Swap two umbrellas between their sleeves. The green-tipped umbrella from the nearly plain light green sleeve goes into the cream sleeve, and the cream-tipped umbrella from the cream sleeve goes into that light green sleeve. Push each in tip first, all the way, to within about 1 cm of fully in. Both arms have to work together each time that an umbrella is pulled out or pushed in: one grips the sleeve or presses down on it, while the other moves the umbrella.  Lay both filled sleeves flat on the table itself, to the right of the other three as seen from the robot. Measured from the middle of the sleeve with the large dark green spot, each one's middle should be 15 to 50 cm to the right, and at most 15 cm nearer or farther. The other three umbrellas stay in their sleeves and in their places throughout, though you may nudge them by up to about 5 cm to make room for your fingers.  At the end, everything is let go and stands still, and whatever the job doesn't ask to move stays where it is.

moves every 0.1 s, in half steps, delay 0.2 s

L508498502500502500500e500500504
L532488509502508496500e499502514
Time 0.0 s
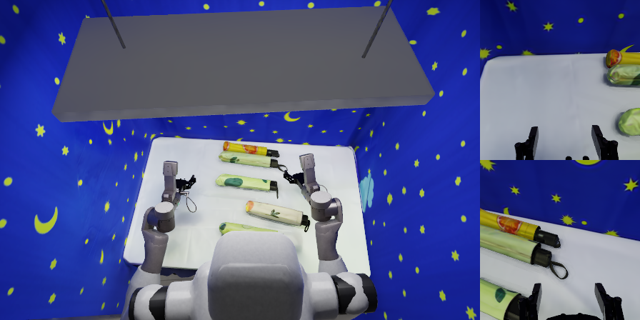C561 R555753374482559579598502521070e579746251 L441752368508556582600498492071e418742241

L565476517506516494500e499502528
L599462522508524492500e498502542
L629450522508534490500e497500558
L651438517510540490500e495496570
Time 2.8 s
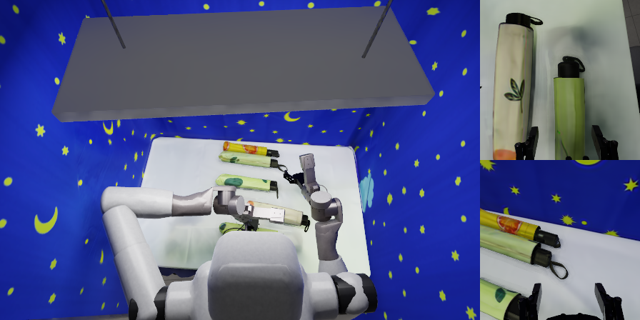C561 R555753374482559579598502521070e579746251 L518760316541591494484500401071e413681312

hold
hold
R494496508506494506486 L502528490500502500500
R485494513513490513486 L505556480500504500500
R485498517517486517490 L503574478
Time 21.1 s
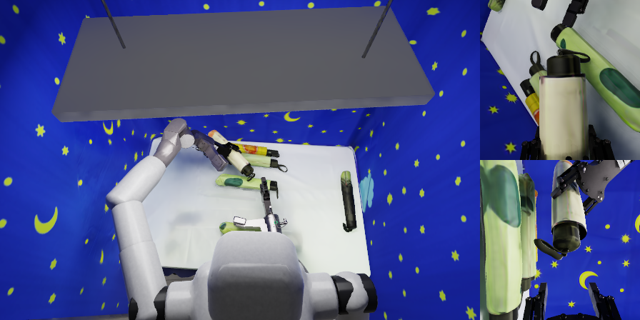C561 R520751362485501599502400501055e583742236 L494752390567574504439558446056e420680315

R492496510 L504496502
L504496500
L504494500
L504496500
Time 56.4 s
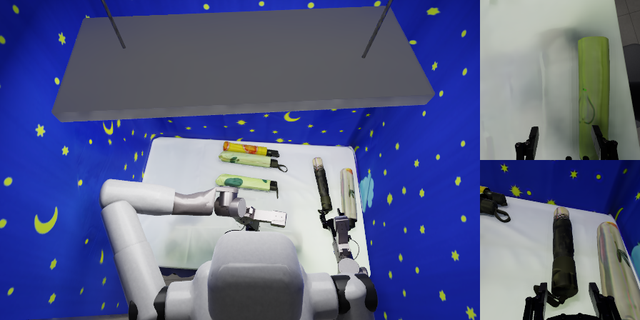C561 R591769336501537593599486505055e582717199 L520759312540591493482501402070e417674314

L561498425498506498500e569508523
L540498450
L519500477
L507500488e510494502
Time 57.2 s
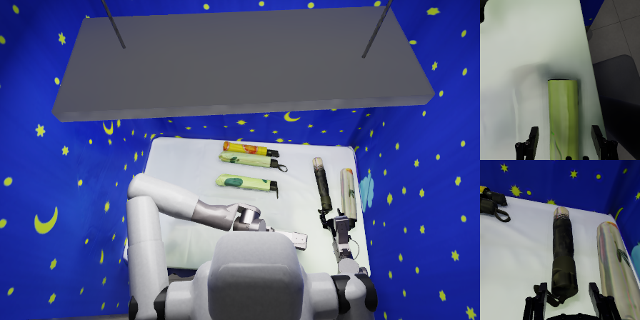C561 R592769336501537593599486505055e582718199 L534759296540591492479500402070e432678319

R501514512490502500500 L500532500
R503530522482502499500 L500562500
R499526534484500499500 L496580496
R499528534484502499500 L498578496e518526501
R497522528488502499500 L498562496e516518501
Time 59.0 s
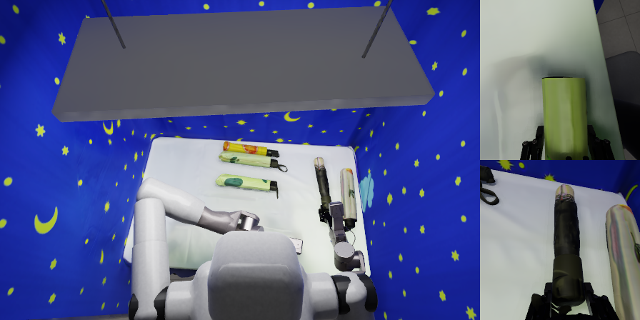C561 R592778342503552585599486505042e585724207 L534777296540591491479500402055e435684319

R509496384498500494490 L497406512502502498490
R508496402495500478490 L484430549510510496490
R509496428494502462490 L468460583516516495490
R498490464496500456490 L453482608520516495490
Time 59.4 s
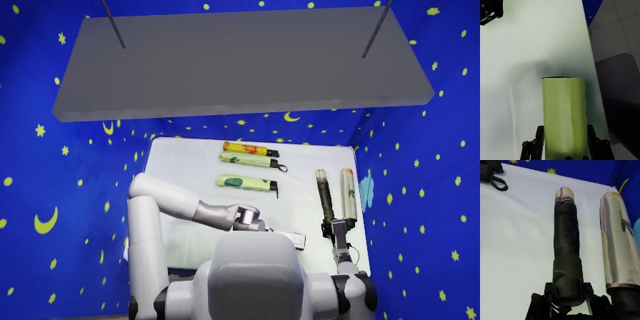C561 R593777325506552585598481505042e582712196 L533761298541591491477501403055e431676319

R495490482496498456490e506484494 L447490618520516495490
R494490494498498456490e516498503 L445492620520516495490
R494490498498496456490 L445492622520518495490
R494490502496496456490 L445492620520518493490
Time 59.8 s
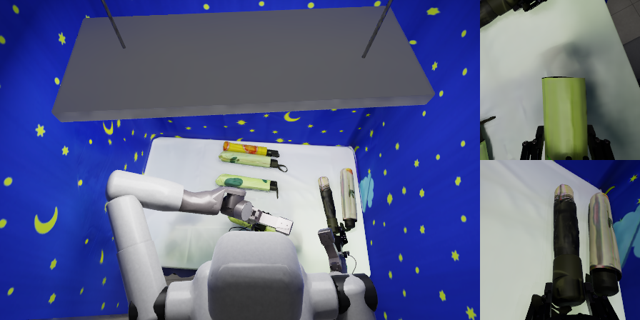C561 R595775318523550584586450506041e580706191 L525757318545589497463515408055e422664315

R496488504496496456490 L445494622520516493490
R496486502496496456490 L445494620518516493490
R498486502496496456490 L447492620516516491490
R498486502496494456490 L447492622517516489490
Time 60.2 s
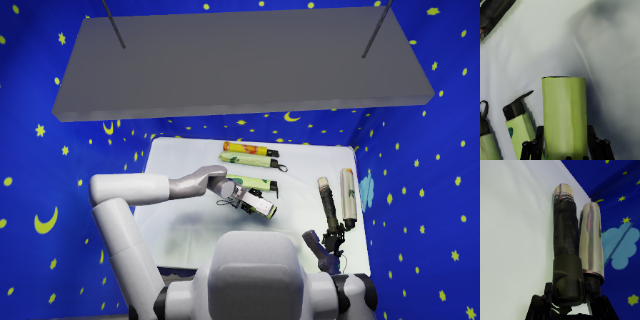C561 R595772318536542583564424510041e582707193 L516755341550587502451531418055e415660311

R498486502496494454490 L445494622517516489490
R496484502496492454490 L445496620517516489490
R496482502496492456490 L447496618515516487490
R498468502506490458490 L449498612515516487490
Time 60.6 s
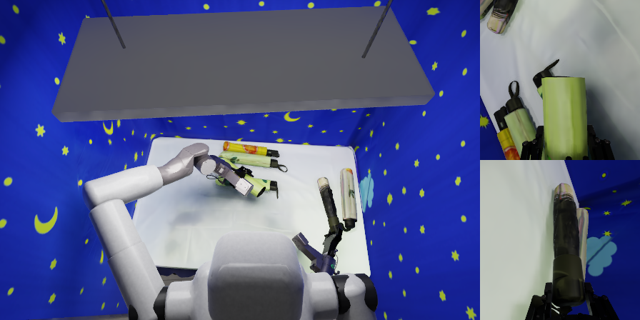C561 R595769318546531584535407515042e583710195 L506752364558581505443545431055e414663311

R496456504514486461490 L453498610515516489490
R468450511517476471490 L464498585510512490490
R439454513517470483490 L475500563506506494490
R407462520512462495490 L489504532
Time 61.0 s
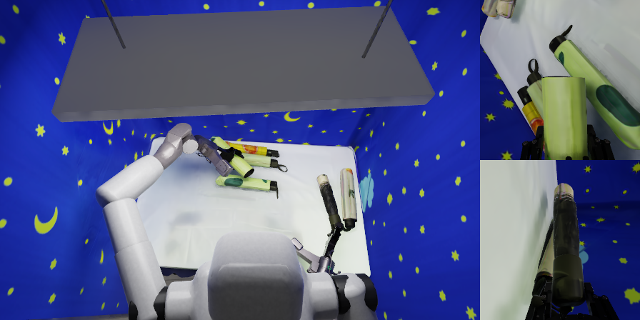C561 R595763318546515587508401513042e586711196 L497751383565575504439556443055e418671314

R389468525508460500490e551498524 L497502512
R379466527508458502490e553504532
R379464531508456502490
R383464529508458504490
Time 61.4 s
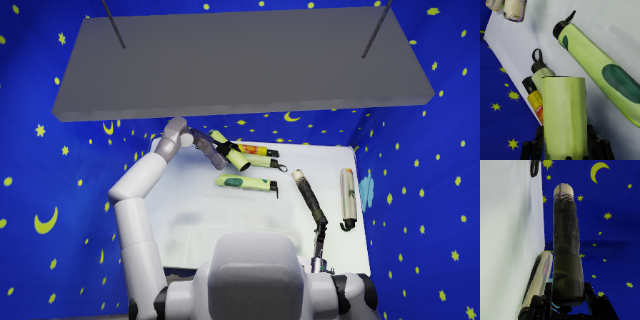C561 R575756322521505598499400506042e594710200 L494751391567574504439559447055e423676316

R391462527508462504490
R417468522508470502490
R441474517508478502490
R470484509504490502490
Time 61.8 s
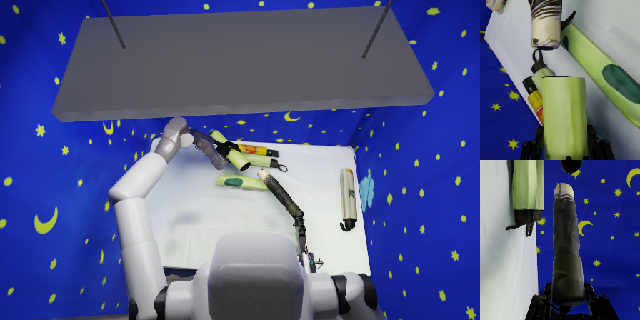C561 R553751327493502600500400502042e602713206 L494751391567574504439559447055e423676316

R488488503
R496490502
R498490502
R498490502
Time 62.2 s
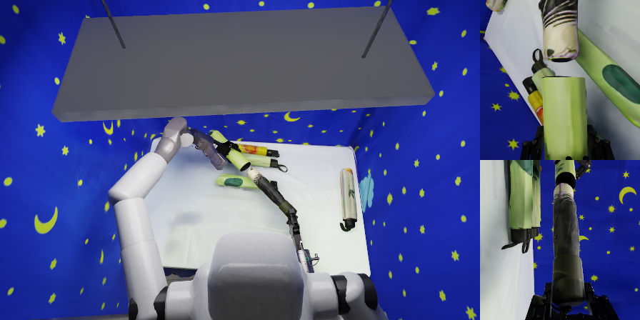C561 R548750329486501599501400501042e603714209 L494751391567574504439559446055e423676316

R498490502
R500492502
R500496502
hold
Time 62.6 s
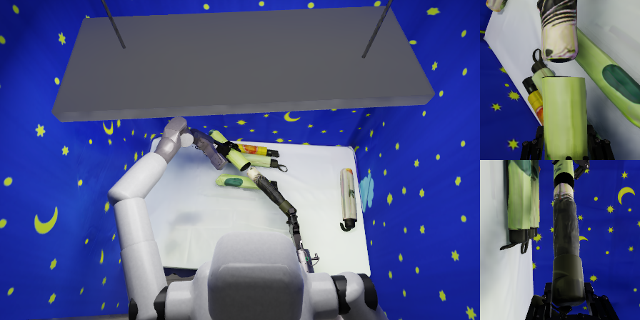C561 R547749329486501599501400501042e603714209 L494751391567574504439559446055e423676316

hold
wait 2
R490502502
R478506501502502500490
R480506505
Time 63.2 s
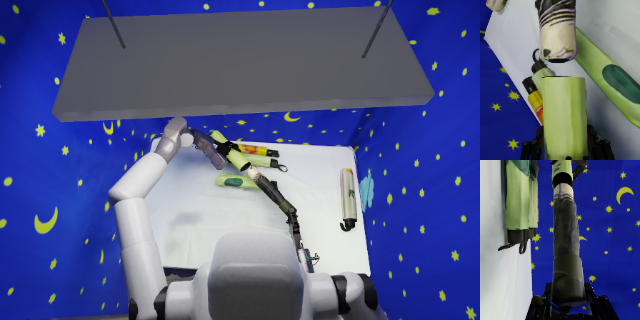C561 R547748329486500599501400500042e603715209 L494751391567574504439559446055e423676316

R485504511
R485502517
R481502521
R481500523
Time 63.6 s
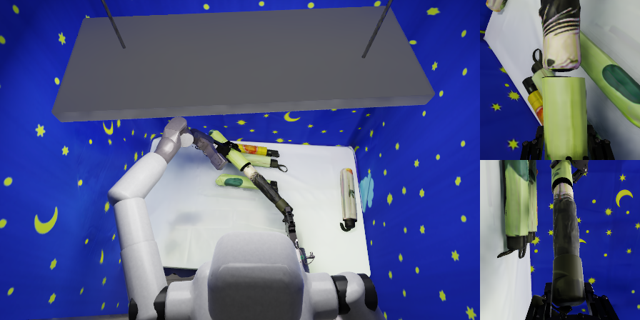C561 R543749331487499599501400499041e600718210 L494751391567574504439559446055e423676316

R483500521
R489500512
R496502504
hold
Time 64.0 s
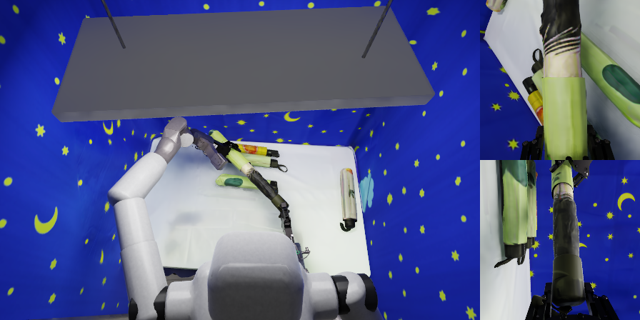C561 R540749335487499599501400499041e597723212 L494751391567574504439559446055e423676316

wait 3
R481502523
R462500544
R441494569
R430494585
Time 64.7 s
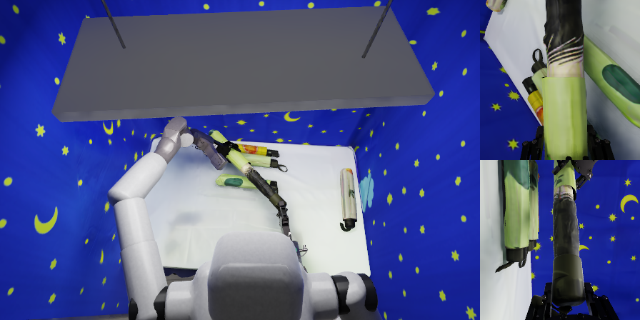C561 R537750337487500599500400500041e595726214 L494751391567574504439559446055e423676316

R424492591
R424492591
R428492583
R435492577
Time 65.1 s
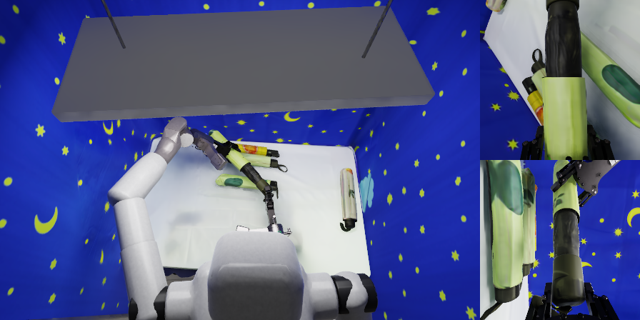C561 R524750353487500599500400500041e583739227 L494751391567574504439559446055e423676316

R443494568
R449494560e469520575
R458494548e481514569
R462492542
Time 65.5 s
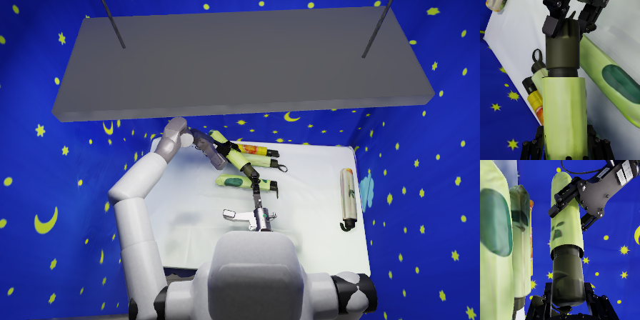C561 R512750368487500599501400500041e571746240 L494751391567574504439559446055e423676316

R473496531
R481498523
R489498512e503502526
R496498504e509500518 L506500496
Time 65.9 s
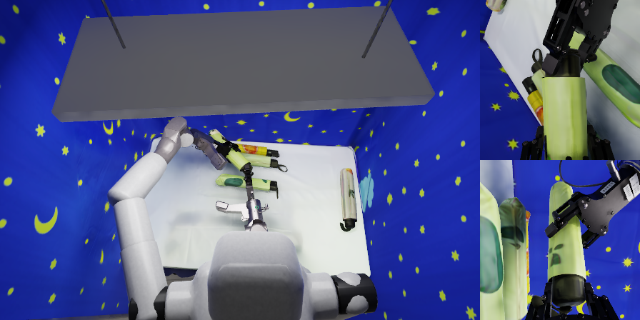C561 R506749375487499599501400499041e568747250 L494751391567574505439559446055e423676316

R496498502 L508502494
L508502492
L508502492
L506502492
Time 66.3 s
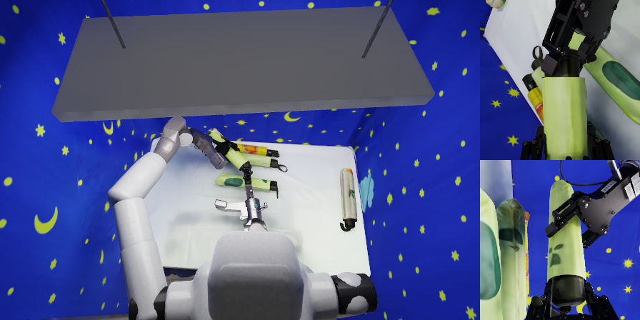C561 R505749376488499599501400499041e568748252 L493751392567574505440559446055e423676316

L506502492
L506502492
L506502492
L506502492
L506502492
L508502492
L508502492
L506500492500502498517
L506500492500502498517
L489476483502494510512
Re513500515 L465450482507486522500
Re517500517 L463436476509488522500
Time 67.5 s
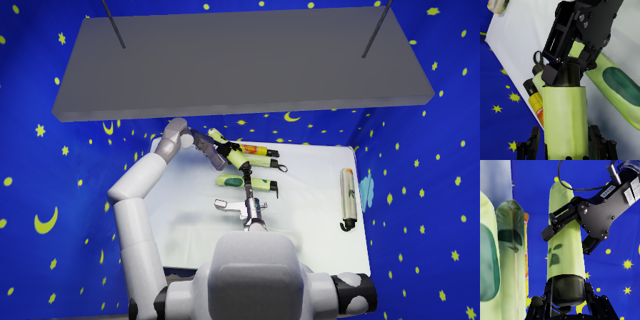C561 R505748376487499599501400499041e568748253 L494751390567574505439558446069e422674316

L469444477509490520500
R523502477 L481470487505494512500
R546502456500502500490 L492486498
R586510450498512500490 L492502502
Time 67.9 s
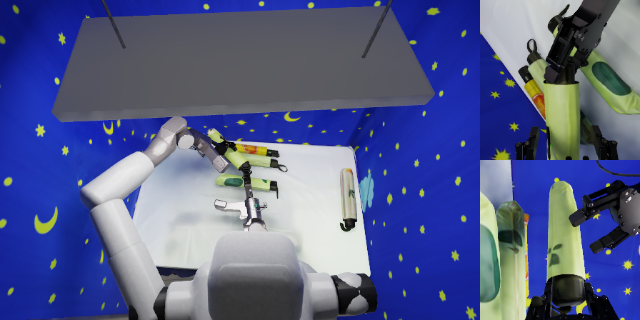C561 R504749376487499599501400499041e570748254 L489742386556582513436552443070e413661310

R614514455496520500490 L492502504
R628514460496526498490e560480453 L494500504
R626514461496526498490e554478456 L494500504
R624514463498524498490 L494500504
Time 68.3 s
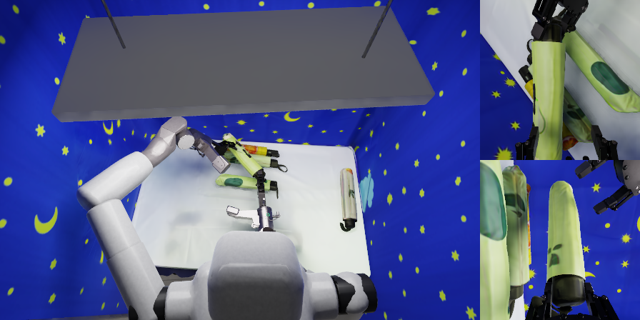C561 R522749367496500600501400500041e579745243 L488740385554583514436552444070e413660309

R626514463496526500490 L496500502
R626516461494526498490
R624514457496524498490
R624516455496524498490
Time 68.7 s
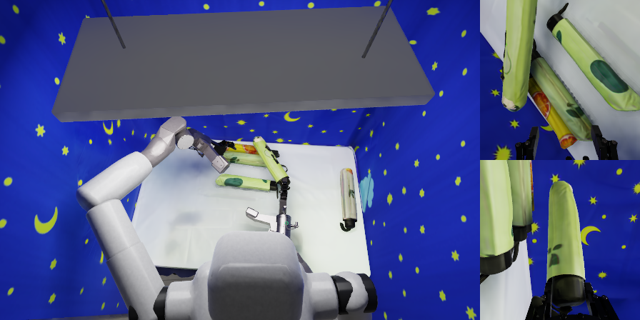C561 R544752361512501599500400501041e587741235 L488740385554583514436552443070e412660309

R624516453494524498490e517464441
R622516451494522498490e511464440
R622518451494524500490
R608526457490524504490
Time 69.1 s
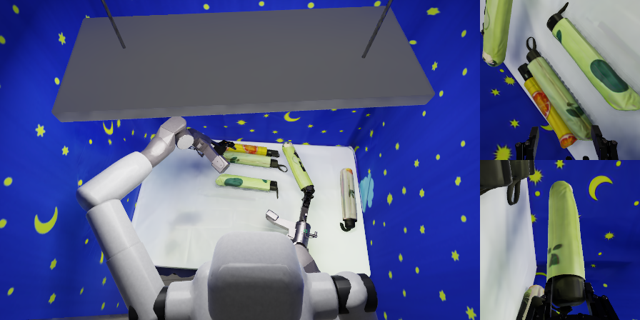C561 R572754352530504595499400504041e592734223 L488740386554583515436552443070e412660309

R592528462488522507490
R553540476485518521490
R520550491483518533490
R500538500490512542490
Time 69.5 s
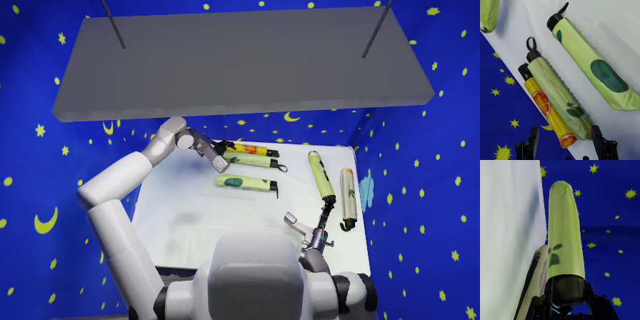C561 R591760344544513589505401512041e592729215 L488740385554583515436552443070e412660309

R498518504502510546490e461508486
R502514502506510548490e459502480
R502518498504510550490
R502516498504506548490
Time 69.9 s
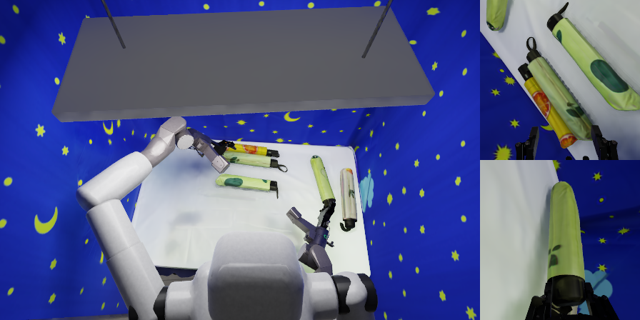C561 R592767343544531584536408515041e586730213 L488740385554583515436552443070e412660309

R500516500504506548490
R500516498504506548490
R498514500504504550490
R500514500502504550490
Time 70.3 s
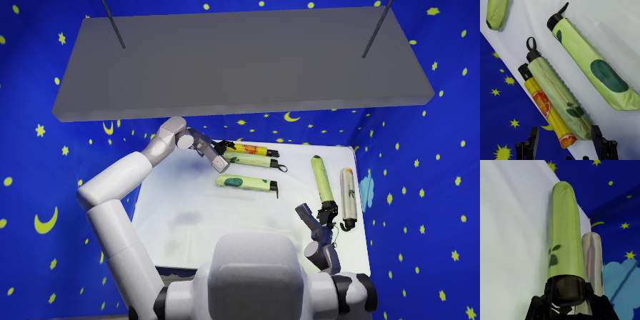C561 R592771343535542584566426510041e579729210 L488740385554583515436552443070e412660309

R500514502502504548490
R498512502504502548490e508496498
R496514502504500548490e516496501
R498514500500500540490
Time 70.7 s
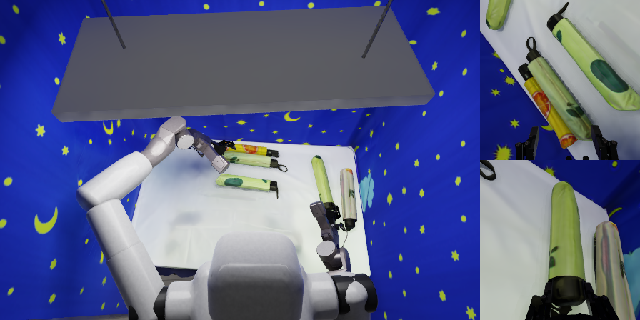C561 R592775343520550584589454506041e576729208 L488740385554583515436552443070e412660309

R496514500500500536490
R494512502501500528490
R494510502499498520490e520500505
R492508504499498512490e522498503
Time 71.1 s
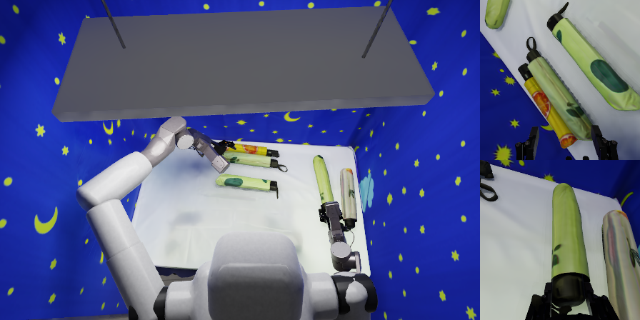C561 R592776343508552585597478505041e576729208 L488740385554583515436552443070e412660309

R492506502
R490506502
R488504501
R488504501
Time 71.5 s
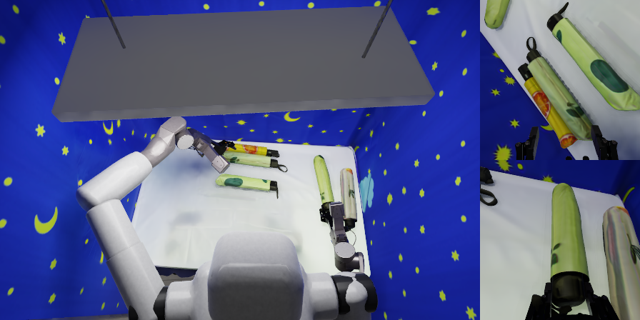C561 R593777343504551586599485504041e578729208 L488740385554583515436552443070e412660309

R488504501
R490504500
R492504500
R494504500
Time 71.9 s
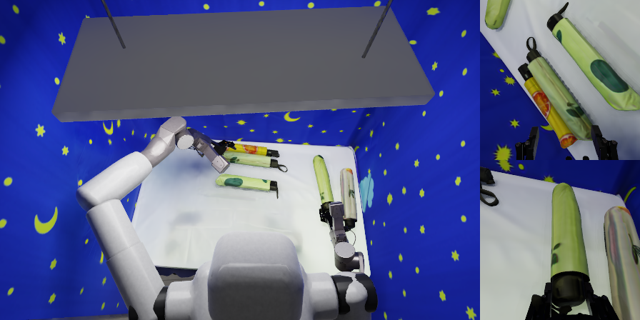C561 R592777343504552586599486504041e578728208 L488740385554583515436552443070e412660309

R496502500
hold
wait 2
R498502500498500500515
R498500500498500500515
